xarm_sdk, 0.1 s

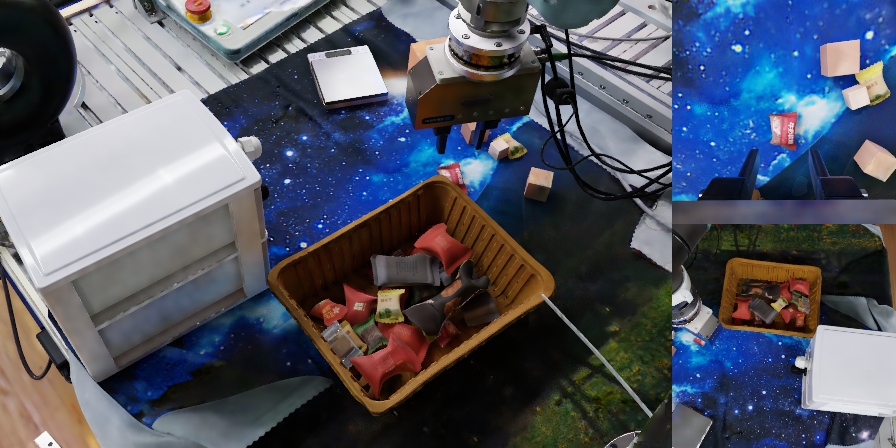R 494 -132 75, 0 -1 -100, -53 -85 0, 42. Camera 123 411 724, 46 -40 -79, -65 -76 1
arm.set_servo_cartesian([493.8, -131.8, 75.1, 179.7, -0.3, -31.8])
arm.set_gripper_position(329)

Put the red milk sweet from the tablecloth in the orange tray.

arm.set_servo_cartesian([492.2, -131.2, 69.0, 179.7, -0.3, -32.5])
arm.set_gripper_position(333)
